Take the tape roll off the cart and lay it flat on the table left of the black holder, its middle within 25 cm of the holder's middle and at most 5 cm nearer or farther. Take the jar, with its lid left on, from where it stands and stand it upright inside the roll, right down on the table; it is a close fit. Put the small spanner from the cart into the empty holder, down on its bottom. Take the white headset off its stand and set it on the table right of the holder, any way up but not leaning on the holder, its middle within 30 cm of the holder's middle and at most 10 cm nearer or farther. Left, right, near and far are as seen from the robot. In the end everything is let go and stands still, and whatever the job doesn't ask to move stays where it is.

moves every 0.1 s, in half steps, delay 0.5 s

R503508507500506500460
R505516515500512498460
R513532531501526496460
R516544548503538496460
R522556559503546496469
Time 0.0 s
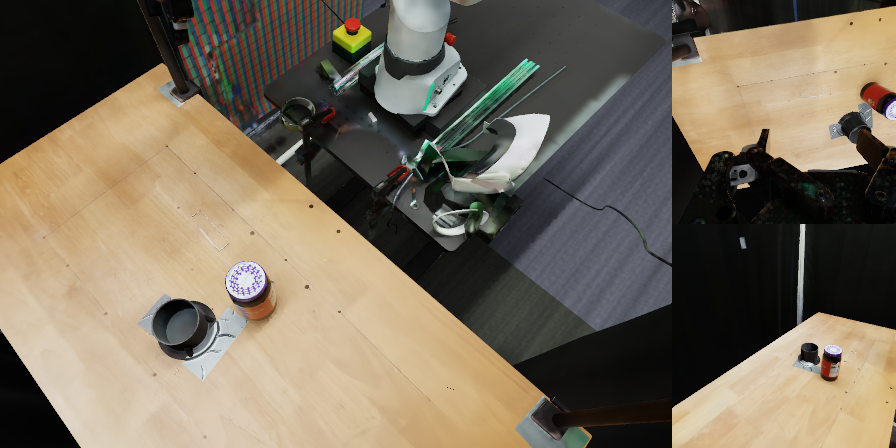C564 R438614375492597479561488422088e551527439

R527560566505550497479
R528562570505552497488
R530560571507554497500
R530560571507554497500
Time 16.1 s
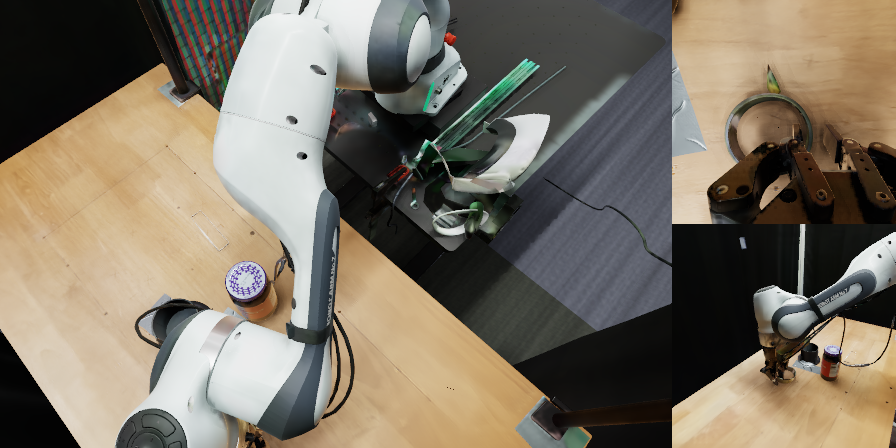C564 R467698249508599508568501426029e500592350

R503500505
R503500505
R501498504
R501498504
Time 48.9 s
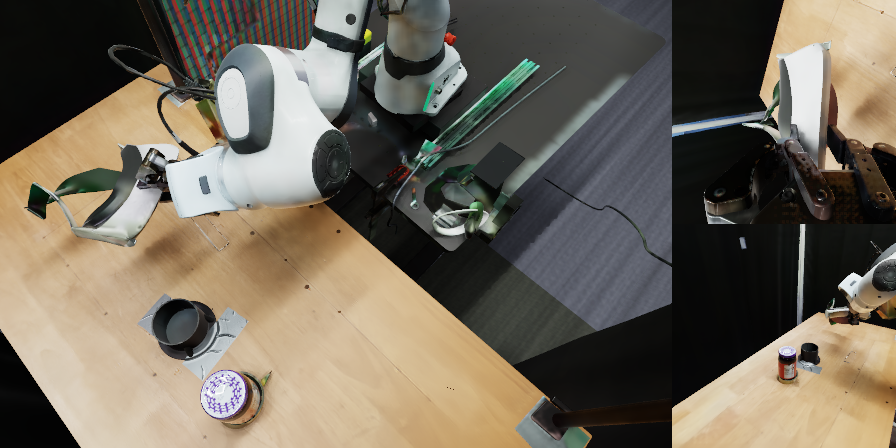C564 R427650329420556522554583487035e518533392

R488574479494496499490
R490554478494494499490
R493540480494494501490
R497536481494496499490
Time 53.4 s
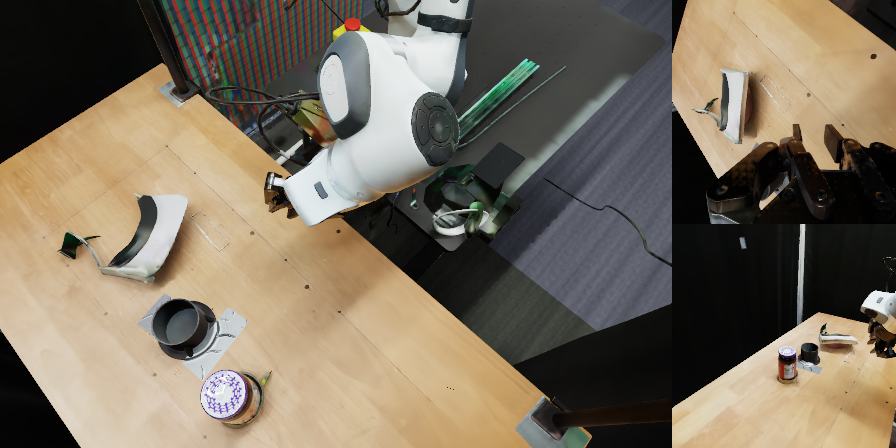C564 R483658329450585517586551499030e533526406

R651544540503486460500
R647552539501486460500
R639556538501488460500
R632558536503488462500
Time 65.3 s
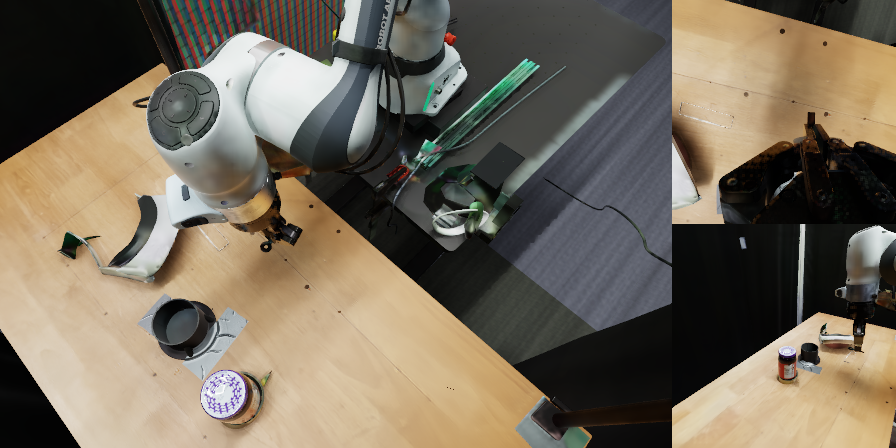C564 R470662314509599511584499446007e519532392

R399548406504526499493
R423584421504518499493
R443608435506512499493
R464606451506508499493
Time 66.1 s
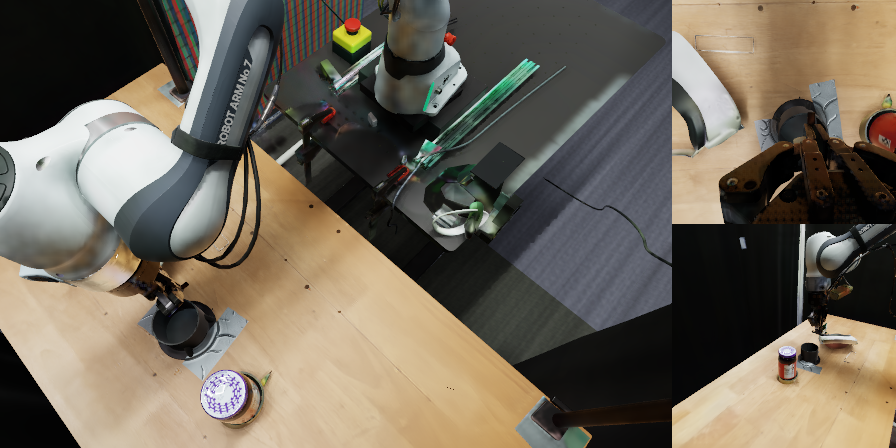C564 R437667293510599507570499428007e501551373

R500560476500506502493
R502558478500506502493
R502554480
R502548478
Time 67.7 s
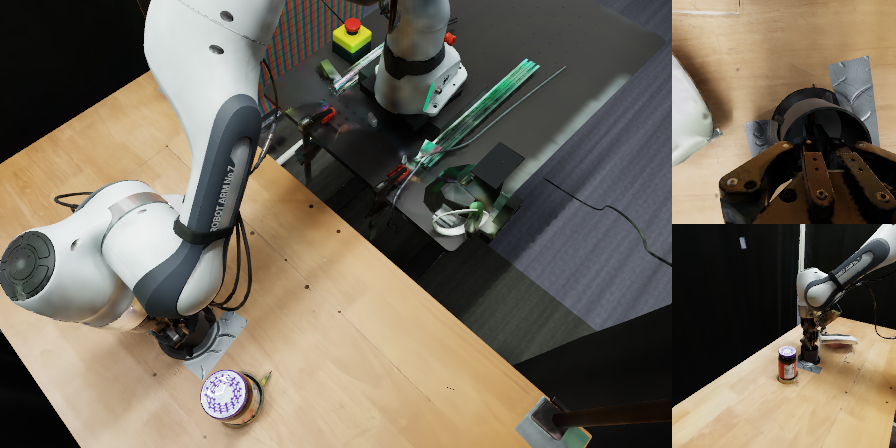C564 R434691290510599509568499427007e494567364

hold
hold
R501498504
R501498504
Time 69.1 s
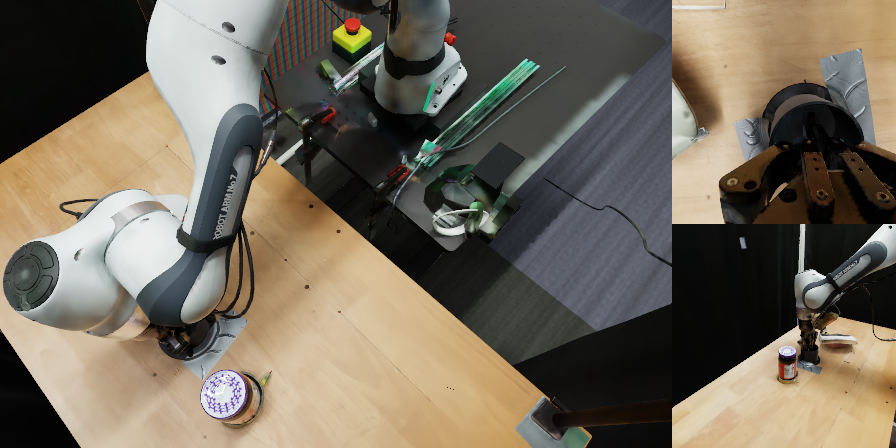C564 R435692287510599509567499426007e494569363

R502498502
R504498503
R504498503
hold
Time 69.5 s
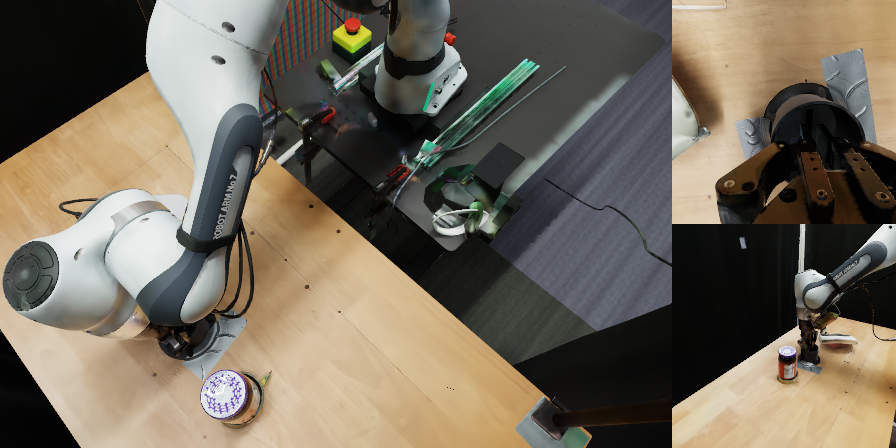C564 R434692287510599509567500426013e494569363

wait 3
R500484500
R500470500
R500448500498500502500
R500432500
R502420502497500504500
R505414505
R510398510495500503540
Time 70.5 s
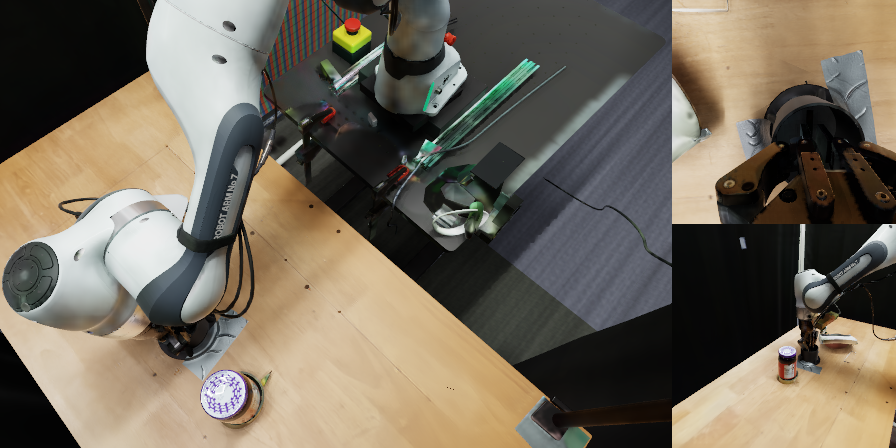C564 R435691288510599509567500426013e495567363

R516386515495500505540
R524384525495500505540
R535386533495500503540
R537412533497500504540
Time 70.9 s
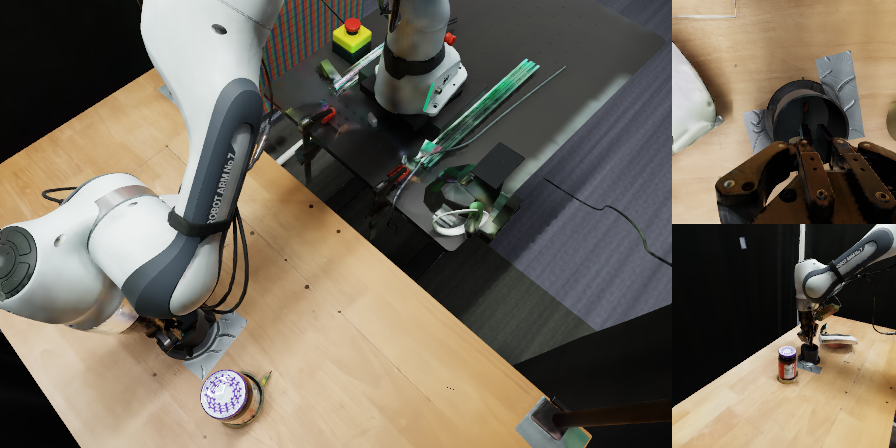C564 R434680287509599508567500426013e497562366

R531436530498500502540
R522468522500498502536
R514492515500498500527
R506504509500498500518
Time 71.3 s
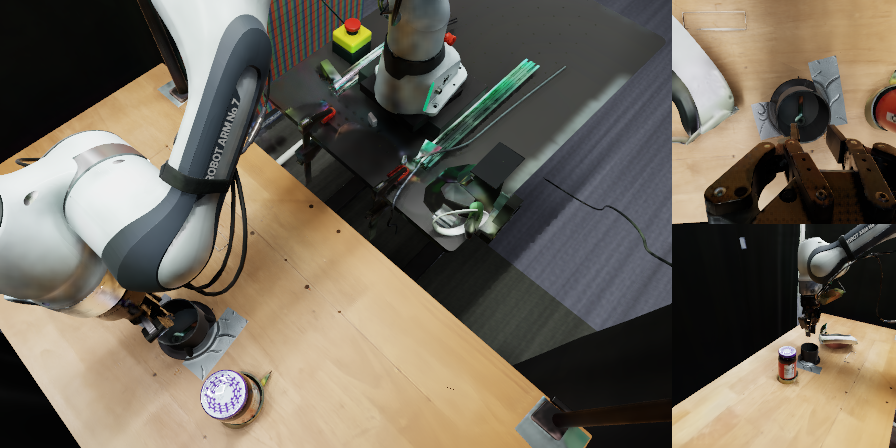C564 R435662288506600506567500426043e501553371

R503508505500500500510
R502508500
R500504498
R499502496
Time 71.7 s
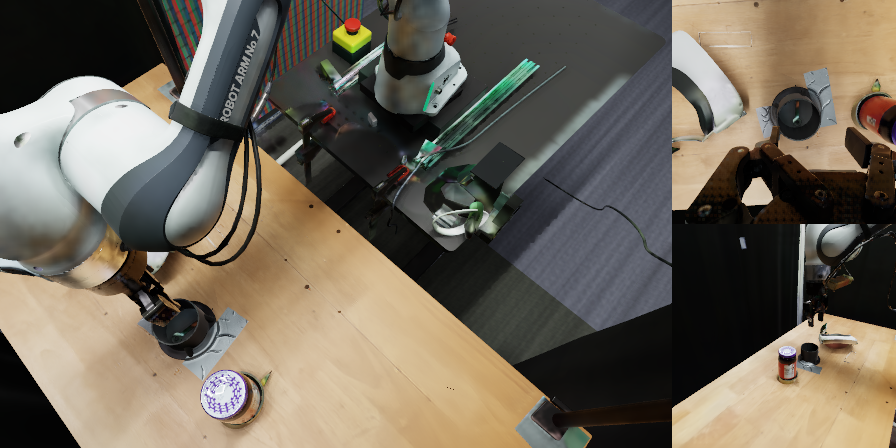C564 R439653291505600505567500426078e505546376

R499502496
R499502496
R497502495
hold
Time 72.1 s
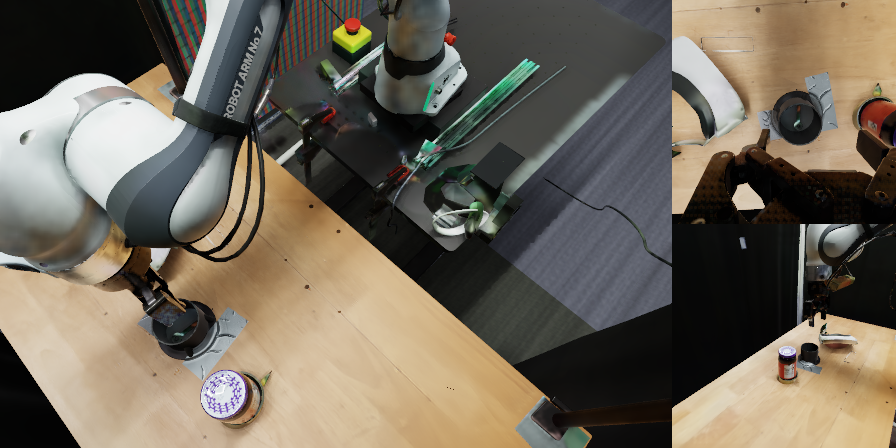C564 R439654292506600506567500426088e505546376

hold
hold
hold
hold
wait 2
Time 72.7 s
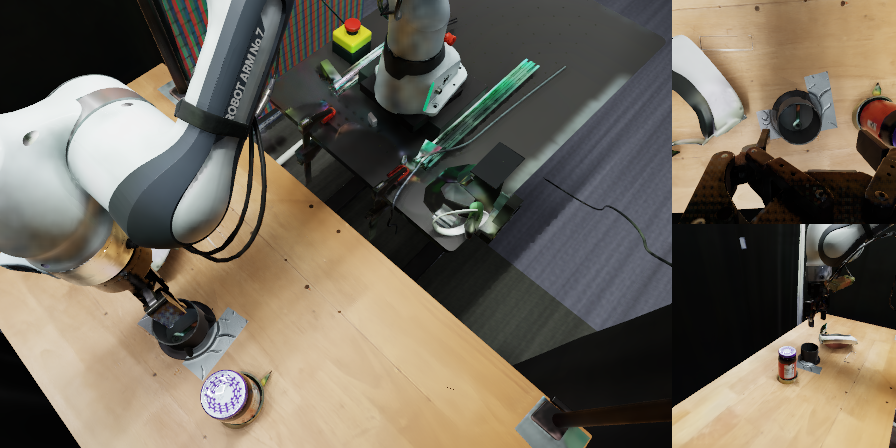C564 R439654292505600505567500426088e505546376

hold
hold
hold
hold
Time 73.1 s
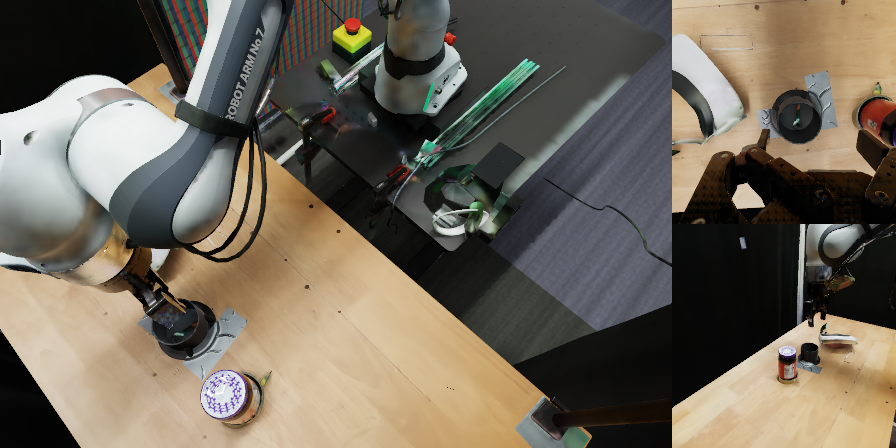C564 R439654292505600505567500426088e505546376

hold
hold
hold
hold
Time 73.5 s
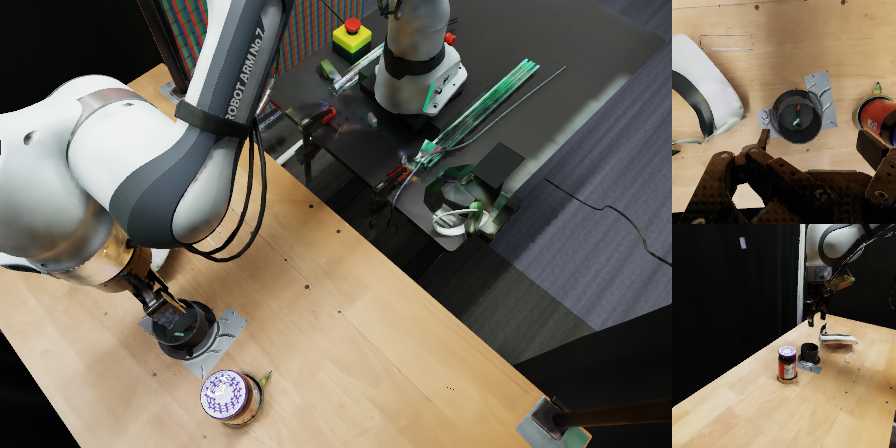C564 R439654292505600505567500426088e505546376

done
